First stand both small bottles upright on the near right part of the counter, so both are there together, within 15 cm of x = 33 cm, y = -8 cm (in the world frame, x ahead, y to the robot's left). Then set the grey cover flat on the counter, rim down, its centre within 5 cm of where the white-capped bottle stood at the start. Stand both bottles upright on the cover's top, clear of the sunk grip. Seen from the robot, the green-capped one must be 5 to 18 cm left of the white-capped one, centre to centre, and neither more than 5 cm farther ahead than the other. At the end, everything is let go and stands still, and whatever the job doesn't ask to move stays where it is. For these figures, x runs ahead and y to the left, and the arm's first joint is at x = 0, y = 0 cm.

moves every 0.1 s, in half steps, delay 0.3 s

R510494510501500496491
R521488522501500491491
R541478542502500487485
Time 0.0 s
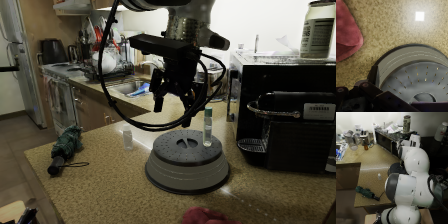C520 R502553370480598497431488571088e408459324

R557470561502502487491
R565468567501502486494
R574474575501504488491
R579480582501504488491
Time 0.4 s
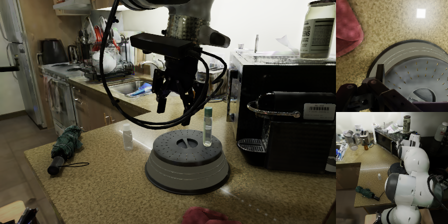C520 R504551372483599498430490571073e409459325

R582484584501504488494
R565490567501504491500
R563498567503504492496
R560502563503504492500
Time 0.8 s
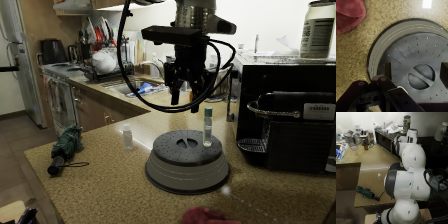C520 R512547381489599498429494571060e413460329

R560502563503504492500
R556502560503504492500
R549500555503506492500
R537498541504506495500
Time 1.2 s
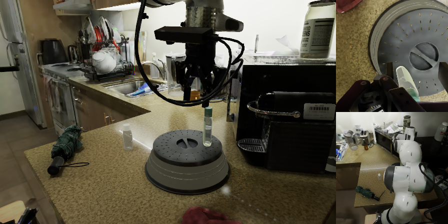C520 R520547388493600498429496570056e419462335

R530498537504504495500
R528498533504504495500
R527498531505504494500
R525500533505504494500
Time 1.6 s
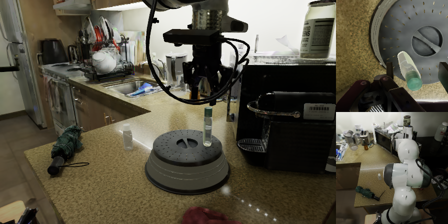C520 R526548394495600498429498571056e424464339

R524500532505504494500
R524500532505504494500
R521498530505504494500
R517498524504504495500
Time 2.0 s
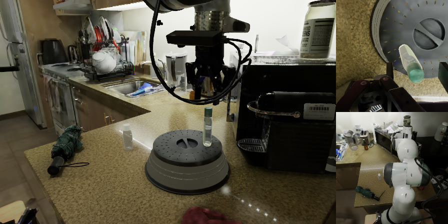C520 R528549396497600498429499571056e425464341

R512496521502504497500
R512494518502504497500
R511494515502504497500
R509494514
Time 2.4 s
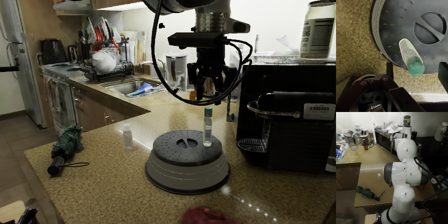C520 R529549398498600499429500571056e426465341

R508496513
R506498509
R504500505
hold
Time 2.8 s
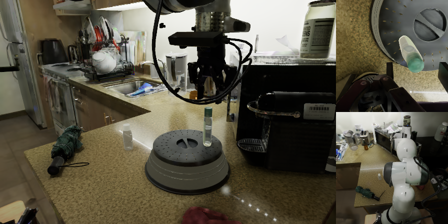C520 R530549399500600499430500571056e426465342

hold
hold
hold
R498508499
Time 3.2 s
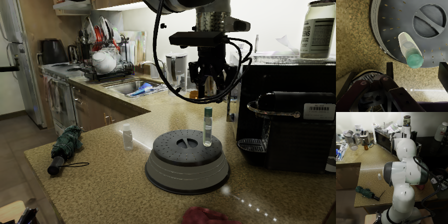C520 R531549400500600499430500572056e427465342

R497518500
R494538501
R492556501
R488558499
R487550498
R488536496
R488524496
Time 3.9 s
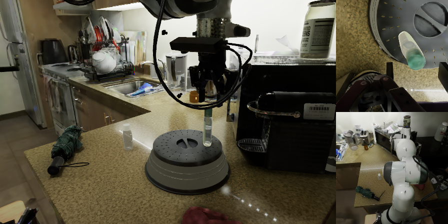C520 R531553401500600500431500572056e427466343

R488516496
R488512496
R488508496
R490508497
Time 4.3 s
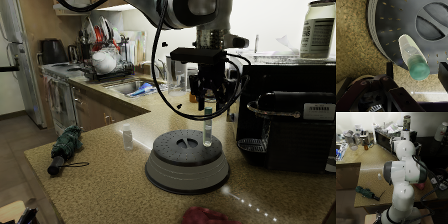C520 R531559401500600499431500572056e428466344

R490506497502500501460
R490506497502500501460
R491504496500500500460
R491502496500500500460
